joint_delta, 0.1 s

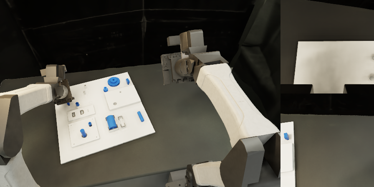R joints 0 73 70 -42 0 0, 331 -252 204, 71 0 -71, 0 -100 0, 74. L joints -10 107 68 -11 -12 -14, 444 199 35, 65 10 -75, 16 -99 0, 7. Camera -123 -30 716, 63 -12 -77, -18 -98 0

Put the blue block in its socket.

L494450504460500492493
